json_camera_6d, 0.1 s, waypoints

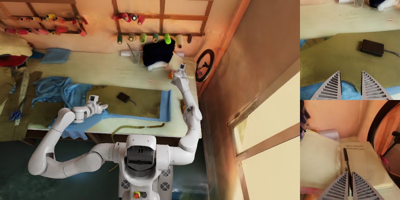R 309 -270 1525, 32 -32 89, 92 33 -21, 7. L -363 36 1265, 16 -14 98, 97 21 -13, 47. Camera 1220, 0 -52 -85
{"right": {"position": [0.309, -0.270, 1.525], "rotation": [0.230, -0.885, -0.405, 0.918, 0.335, -0.211], "gripper": 0.007}, "left": {"position": [-0.363, 0.036, 1.265], "rotation": [0.184, -0.969, -0.165, 0.970, 0.206, -0.127], "gripper": 0.047}}

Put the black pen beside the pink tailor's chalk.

{"right": {"position": [0.311, -0.269, 1.524], "rotation": [0.240, -0.886, -0.397, 0.918, 0.340, -0.206], "gripper": 0.000}, "left": {"position": [-0.363, 0.037, 1.265], "rotation": [0.183, -0.969, -0.164, 0.971, 0.205, -0.127], "gripper": 0.049}}
